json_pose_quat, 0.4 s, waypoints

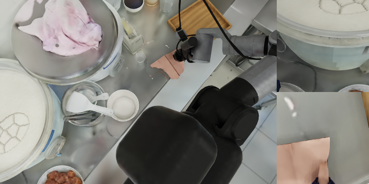R 213 -486 21, 30 -17 -94, -48 -88 0, 10. L 346 404 300, 76 -33 -57, -41 -91 -2, 103. Camera 117 -4 1072, 14 -19 -97, -80 -60 0
{"right": {"position": [0.213, -0.486, 0.021], "rotation": [0.044, 0.955, -0.241, 0.169], "gripper": 0.010}, "left": {"position": [0.346, 0.404, 0.300], "rotation": [0.091, 0.864, -0.190, 0.457], "gripper": 0.103}}

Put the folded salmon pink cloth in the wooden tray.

{"right": {"position": [0.218, -0.497, 0.033], "rotation": [0.044, 0.954, -0.242, 0.169], "gripper": 0.000}}
